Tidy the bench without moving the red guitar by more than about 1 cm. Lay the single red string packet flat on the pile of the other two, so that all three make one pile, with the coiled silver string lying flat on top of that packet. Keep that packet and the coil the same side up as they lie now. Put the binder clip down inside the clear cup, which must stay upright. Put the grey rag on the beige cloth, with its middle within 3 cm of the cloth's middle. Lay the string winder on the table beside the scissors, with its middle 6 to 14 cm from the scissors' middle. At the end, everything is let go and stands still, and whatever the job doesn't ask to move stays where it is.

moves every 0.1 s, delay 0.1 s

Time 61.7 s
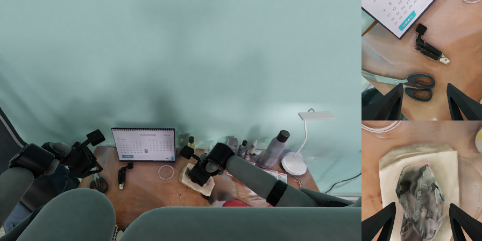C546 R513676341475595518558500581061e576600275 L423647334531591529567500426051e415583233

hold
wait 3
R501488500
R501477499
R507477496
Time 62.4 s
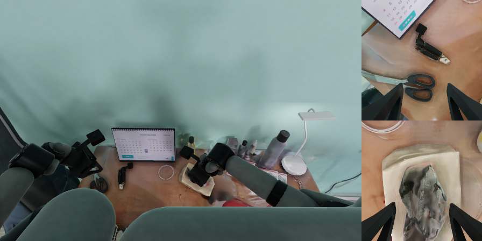C546 R513674340474595518558500582061e576600275 L423647334531591529567500426051e415583233

R515485494500498498500
R529495487499497496495
R535499483499495496495
R528501488500497497494
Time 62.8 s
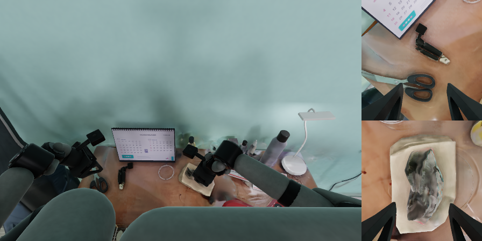C546 R518669336476595517555499584059e583598273 L423647334531591529567500426051e415583233

R529504492500496497490
R531505494500495497491
R536507493500496495500
R537507499500496495494
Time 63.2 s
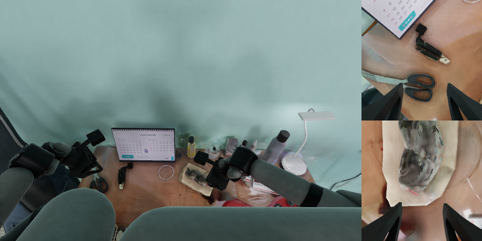C546 R532672332480597515549497587047e593592271 L423647334531591529567500426051e415583233

R536507503500494496495
R539507507501495496500
R542505510501496495500
R537502512501496495500
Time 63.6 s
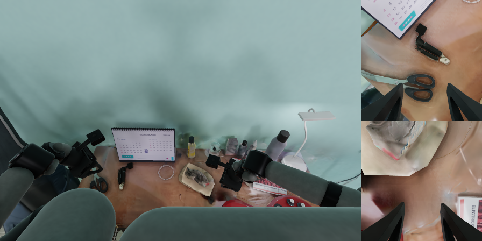C546 R542675333481597514543495590041e598586271 L423647334531591529567500426051e415583233

R529498515501496496500
R523497513501497497500
R521498511501497497500
R519499508500498497500
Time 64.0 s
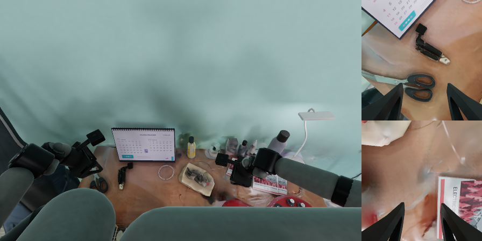C546 R552676337484598514538493592041e601582272 L423647334531591529567500426051e415583233

R514501507
R509504506
R507503504
R502502503
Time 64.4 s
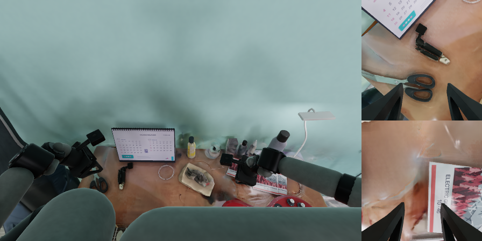C546 R557678339486598513536493593041e602581273 L423647334531591529567500426051e415583233

R501503504
R502504505
R502505503
R501505502
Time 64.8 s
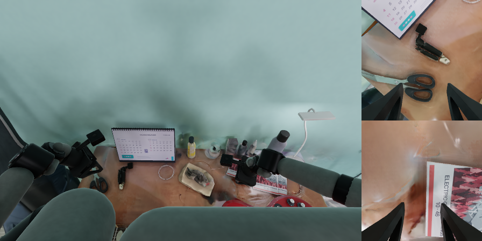C546 R557680339486598513536493593041e601582274 L423647334531591529567500426051e415583233

R500504502
R501503502
R502502500
R502502499
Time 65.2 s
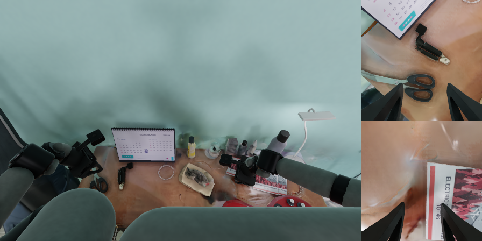C546 R557681340486598514536492593041e600583274 L423647334531591529567500426051e415583234

R502502498
R502502498
R502502498
R502502499
R502502499
R502502499
R502502498
R502502498
R503502498
R503501498
R503502498500500500460
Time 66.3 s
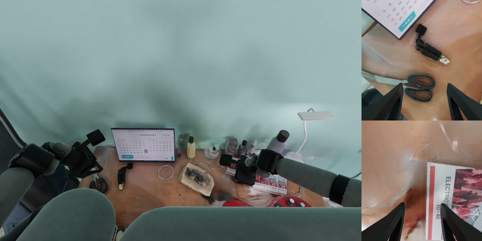C545 R560676338486598514537492592041e602579270 L426643333532591528566500425051e416579233

R503502498500500500460
R502502496499500499473
R502503495499500499492
R501502495499500500492
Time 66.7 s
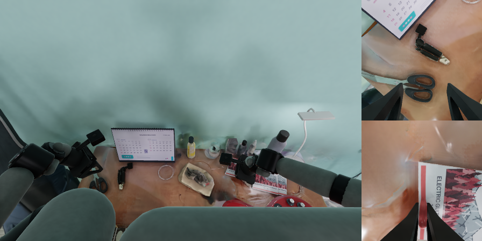C545 R560676339486598516537491592009e602579270 L426643333532591528566500425051e416579233

R501502496499500500492
R499496497
R498491498
R497484498
R497477502
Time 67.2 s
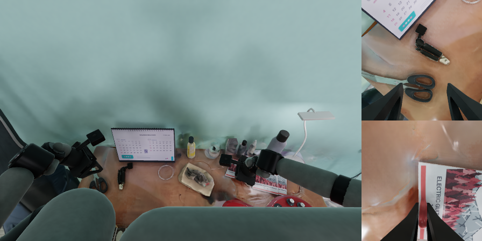C545 R560676336486598514537492593009e603578270 L426643333532591528566500425051e416579233

R498470504
R498464507
R500474509
R501486509
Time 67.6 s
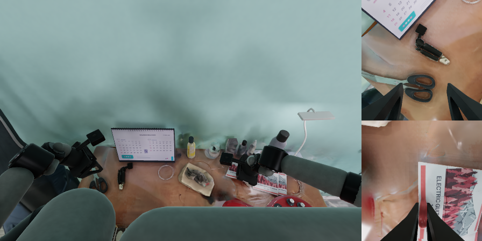C545 R558668334486598512537494593009e606574269 L426643333532591528566500425051e416579233

R500492508
R500492508
R500492508
R500492508
R501493507
R501495506
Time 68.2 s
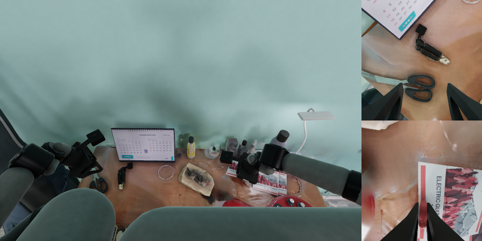C545 R558667335486598513537493593009e606573269 L426643333532591528566500425051e416579233

R500496503
R500497502
R500498501
R500498501
R500498501
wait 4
R508499489
